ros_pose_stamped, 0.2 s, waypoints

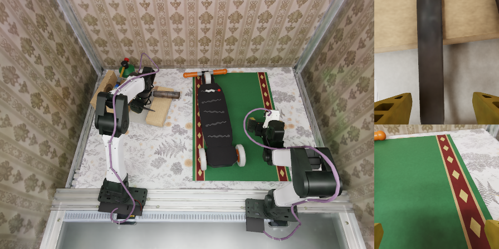R 377 -287 82, 90 -2 -43, -2 -100 -1, 93. L 442 323 50, 14 38 -92, 97 -24 5, 55. Camera -149 -9 938, 48 7 -87, 10 -99 -3
right_pose: {position: {x: 0.3768, y: -0.2870, z: 0.0817}, orientation: {x: 0.846, y: -0.011, z: 0.533, w: 0.002}}
right_gripper: {position: 0.0930}
left_pose: {position: {x: 0.4415, y: 0.3232, z: 0.0496}, orientation: {x: -0.766, y: -0.609, z: -0.174, w: 0.108}}
left_gripper: {position: 0.0546}

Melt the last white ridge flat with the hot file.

right_pose: {position: {x: 0.3770, y: -0.2872, z: 0.0820}, orientation: {x: 0.846, y: -0.012, z: 0.534, w: 0.002}}
left_pose: {position: {x: 0.4333, y: 0.3291, z: 0.0394}, orientation: {x: -0.768, y: -0.607, z: -0.158, w: 0.130}}
left_gripper: {position: 0.0540}
